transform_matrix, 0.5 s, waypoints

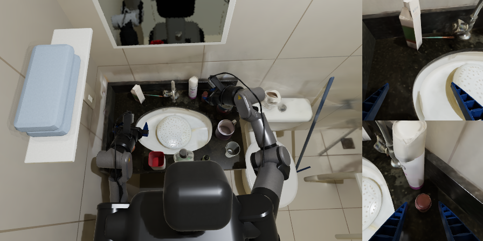R 581 -144 90, 47 51 -72, 74 -67 0, 52. L 436 226 91, 80 -11 -60, -14 -99 0, 101. Camera 40 -3 1106, 37 0 -93, -4 -100 -2
right matrix: 0.479 0.742 0.469 0.581 0.535 -0.670 0.514 -0.144 0.696 0.005 -0.718 0.090; gripper: 0.052
left matrix: 0.589 -0.137 0.796 0.436 -0.086 -0.991 -0.107 0.226 0.803 -0.005 -0.596 0.091; gripper: 0.101

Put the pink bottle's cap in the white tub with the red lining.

right matrix: 0.479 0.742 0.469 0.589 0.536 -0.670 0.513 -0.135 0.695 0.006 -0.719 0.078; gripper: 0.051
